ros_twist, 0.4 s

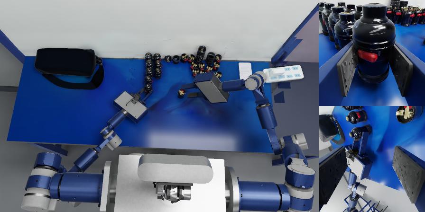R 436 -79 169, 12 73 -67, -34 -61 -72, 53. L 482 104 41, 77 -58 -25, -59 -80 3, 35. Camera 1 37 1297, 30 0 -95, 5 -100 1

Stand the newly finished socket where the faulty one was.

right_twist: {linear: {x: 0.000, y: 0.000, z: 0.000}, angular: {x: 0.00, y: 0.00, z: 0.00}}
right_gripper: {position: 0.054}
left_twist: {linear: {x: 0.003, y: 0.002, z: -0.017}, angular: {x: 0.02, y: -0.01, z: 0.00}}
left_gripper: {position: 0.000}
